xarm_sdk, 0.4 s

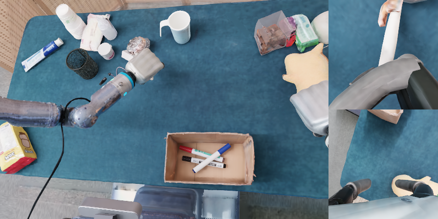R 333 -400 237, -9 -4 -99, 88 47 -10, 43, tips -14 94 120, -31 131 144, -34 76 91, -46 75 79, -60 76 58. L 496 42 91, 5 9 -99, 74 -67 -2, 17, tips 0 98 110, 20 123 138, 25 79 87, 42 76 78, 55 79 64. Camera 161 -191 859, 27 21 -94, 11 -98 -18
right.set_servo_cartesian([332.7, -400.1, 237.3, -174.2, -0.2, 117.9])
right.set_gripper_position(351)
right.move_thumb(-13.9, 94.2, 120.4)
right.move_index(-31.4, 130.7, 143.7)
right.move_middle(-33.7, 76.0, 90.7)
right.move_ring(-45.6, 74.6, 79.4)
right.move_little(-60.3, 76.1, 58.2)
left.set_servo_cartesian([496.2, 42.0, 91.5, -178.8, -5.8, 47.4])
left.set_gripper_position(138)
left.move_thumb(0.4, 97.9, 109.5)
left.move_index(20.2, 123.3, 137.8)
left.move_middle(25.1, 79.4, 87.1)
left.move_ring(41.6, 76.2, 77.9)
left.move_little(55.3, 78.6, 63.9)

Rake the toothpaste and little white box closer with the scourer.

right.set_servo_cartesian([332.7, -400.2, 237.1, -174.2, -0.3, 117.9])
right.set_gripper_position(397)
right.move_thumb(-13.8, 94.5, 120.1)
right.move_index(-31.4, 130.1, 143.7)
right.move_little(-60.4, 76.1, 58.3)
left.set_servo_cartesian([471.0, 50.3, 103.5, -178.8, -5.6, 47.8])
left.set_gripper_position(0)
left.move_index(20.2, 124.1, 138.0)
